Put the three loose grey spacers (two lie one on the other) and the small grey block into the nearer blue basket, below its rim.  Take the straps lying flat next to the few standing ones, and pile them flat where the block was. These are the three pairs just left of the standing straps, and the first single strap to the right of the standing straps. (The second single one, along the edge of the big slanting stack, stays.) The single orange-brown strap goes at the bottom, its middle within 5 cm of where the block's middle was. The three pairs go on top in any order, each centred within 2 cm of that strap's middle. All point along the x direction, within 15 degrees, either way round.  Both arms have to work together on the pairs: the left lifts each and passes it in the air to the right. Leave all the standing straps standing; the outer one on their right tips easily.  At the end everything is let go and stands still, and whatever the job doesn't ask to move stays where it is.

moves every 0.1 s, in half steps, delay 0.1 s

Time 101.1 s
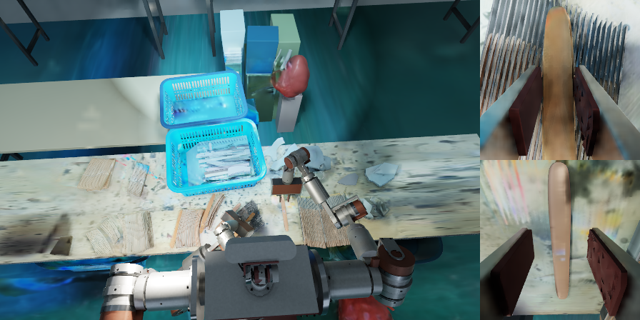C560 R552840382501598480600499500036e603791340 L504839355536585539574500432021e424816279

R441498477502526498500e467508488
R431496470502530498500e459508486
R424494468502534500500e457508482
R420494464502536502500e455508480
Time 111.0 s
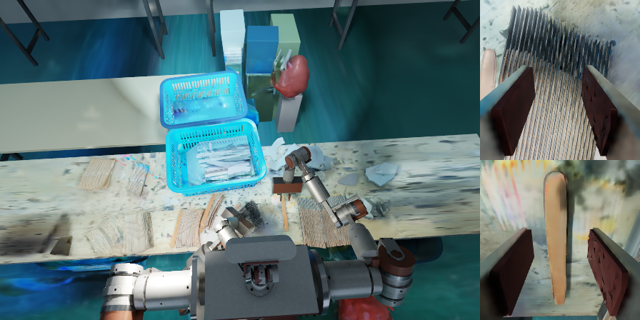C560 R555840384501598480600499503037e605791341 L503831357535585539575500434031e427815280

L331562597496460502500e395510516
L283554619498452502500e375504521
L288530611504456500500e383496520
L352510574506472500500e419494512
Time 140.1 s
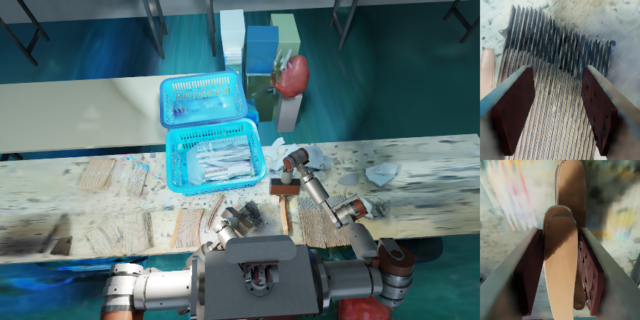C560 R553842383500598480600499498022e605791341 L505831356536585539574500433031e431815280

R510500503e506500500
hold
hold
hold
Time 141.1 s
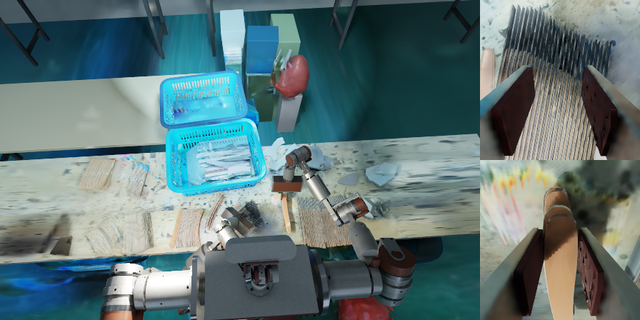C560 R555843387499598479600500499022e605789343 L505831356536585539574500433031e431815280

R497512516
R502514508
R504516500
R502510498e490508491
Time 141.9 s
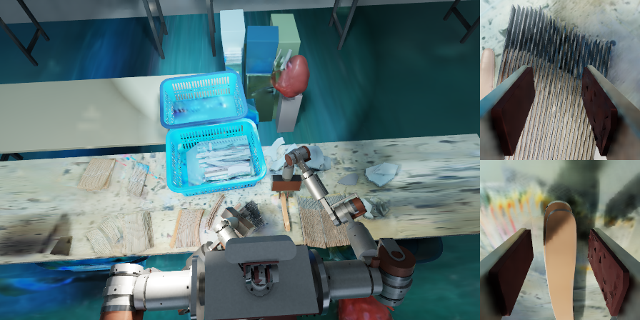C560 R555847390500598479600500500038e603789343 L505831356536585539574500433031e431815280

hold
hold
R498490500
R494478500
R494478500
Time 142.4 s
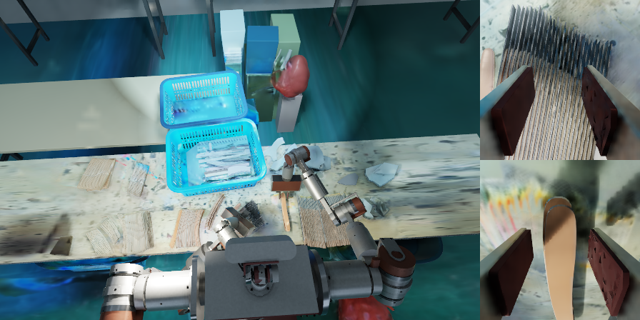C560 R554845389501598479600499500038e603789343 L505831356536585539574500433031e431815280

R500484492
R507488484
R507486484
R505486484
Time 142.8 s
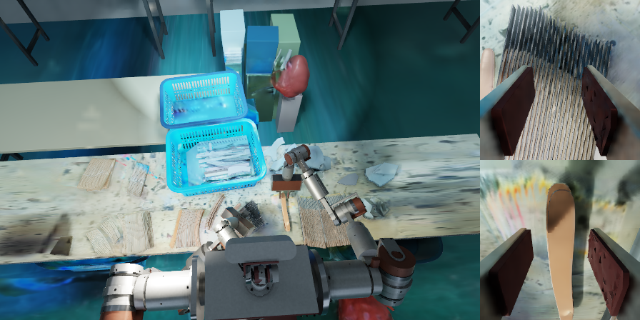C560 R555842388501598480600499500038e603789343 L505831356536585539574500433031e431815280

R500490492
hold
hold
hold
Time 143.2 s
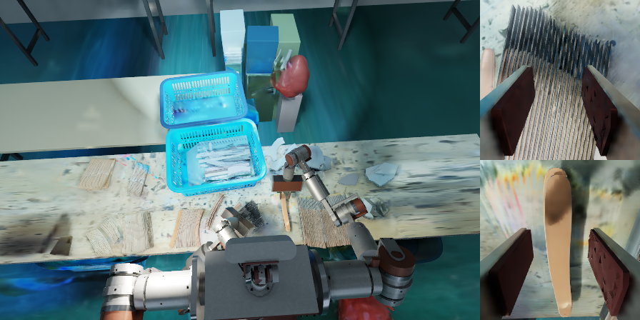C560 R555840386501598479600499500038e604789342 L505831356536585539574500433031e431815280

R504490498502500502500e508502498
R514464495506498502500e520504497
R531434488512496503500e534504496
R543418480516494501500e544504494
R552422473518494499500e546504494
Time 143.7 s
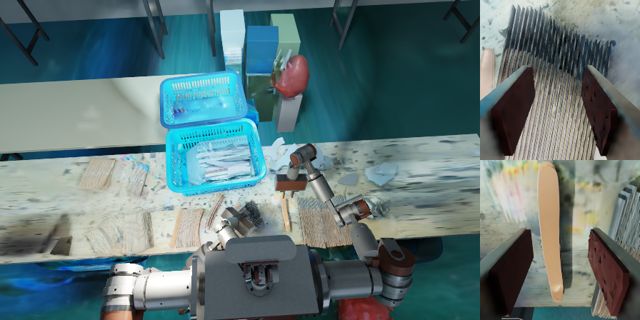C560 R560828384500599487600501503037e610790342 L505831356536585539574500433031e431815280

R548436472516494499500e542502494
R533460480510496499500e526500497
R514484493e510500499
R504498500
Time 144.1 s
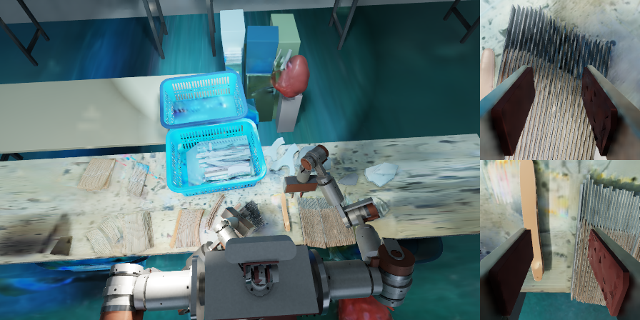C560 R567819380500600495600500506037e616790341 L505831356536585539574500433031e431815280

hold
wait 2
L488502505498498504500e500498506
L451508519491492512500e499496524
L404512535483486519500e496492544
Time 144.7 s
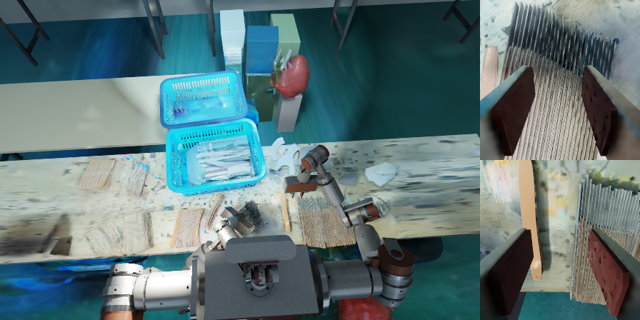C560 R567819380501600495600500506037e616790341 L500831358531587538576501435031e431814283

L370508539477482525500e493486560
L354496530471478524500e494482568
L355482518467478522500e494476572
L370470505467480518500e496474570
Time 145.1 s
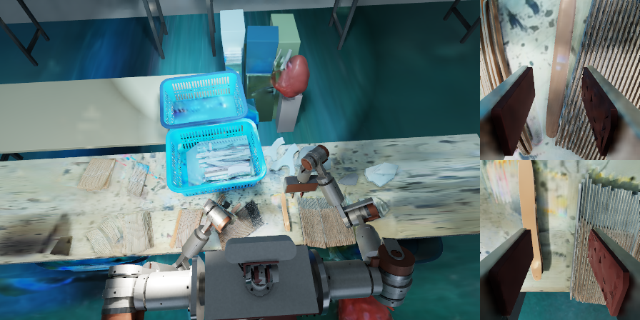C560 R567819380501600495600500506037e616790341 L470831363510597521585502447031e430811295

L390464494471484514500e497474560
L418466490477490509500e498480546
L454476492486494503500e499486528
L484490497494496502500e499494512
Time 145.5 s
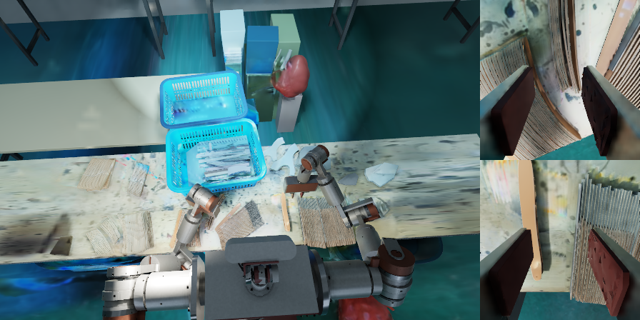C560 R567819380501600495600500506037e616790341 L453825362502600505589500454031e429807305

hold
hold
hold
hold
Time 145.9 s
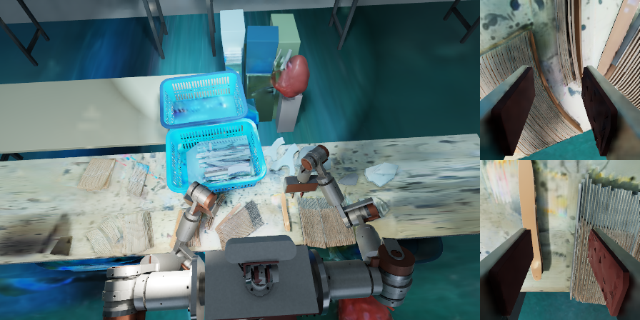C560 R567819380501600495600500506037e616790341 L452825362502600504589500455031e429806306

hold
hold
hold
hold
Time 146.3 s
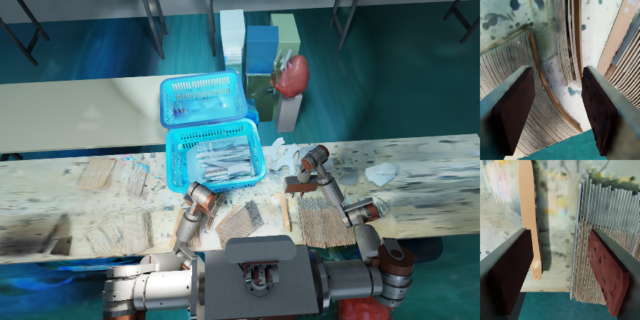C560 R567819380501600495600500506037e616790341 L452825362502600504589500455031e429806306

hold
hold
hold
hold
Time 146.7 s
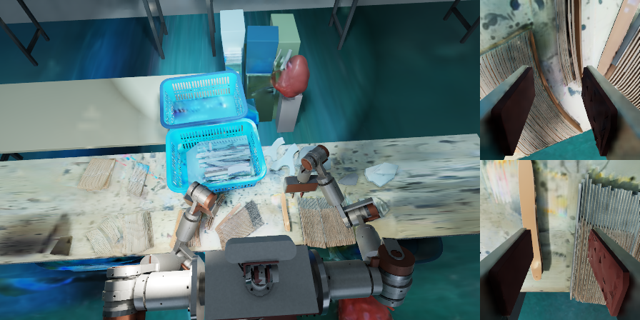C560 R567819380501600495600500506037e616790341 L452825362502600504589500455031e429806306

hold
hold
hold
hold
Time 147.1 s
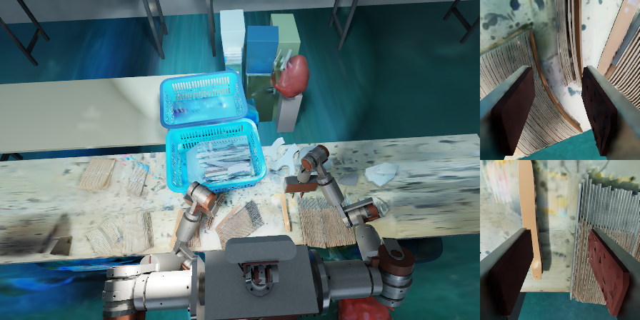C560 R567819380501600495600500506037e616790341 L452825362502600504589500455031e429806306

done
